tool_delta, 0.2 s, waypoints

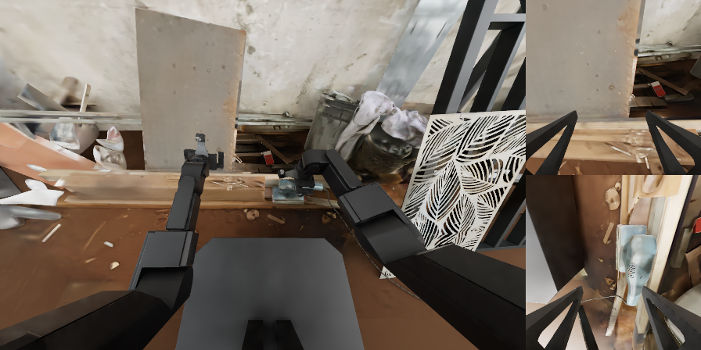R 158 581 279, -6 99 -9, 1 9 100, 86. L -233 503 398, -7 53 85, 99 13 0, 99. Base. Camera 939, 0 87 50, 100 0 0

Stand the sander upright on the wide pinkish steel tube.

done
